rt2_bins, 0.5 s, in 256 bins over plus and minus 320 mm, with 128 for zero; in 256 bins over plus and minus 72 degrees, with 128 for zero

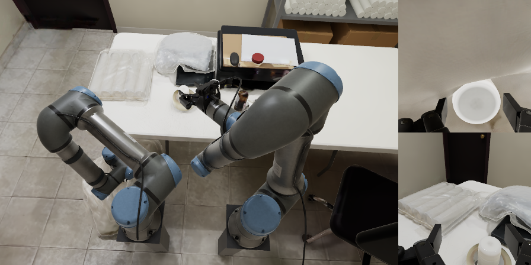R 479 61 236, 74 62 -25, 64 -77 0, 72. L 320 436 -385, 0 0 -100, -99 12 0, 64. Camera -181 -4 972, 52 1 -85, 5 -100 2

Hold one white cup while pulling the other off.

0 128 128 128 128 128 128 44 128 128 122 128 128 130 140
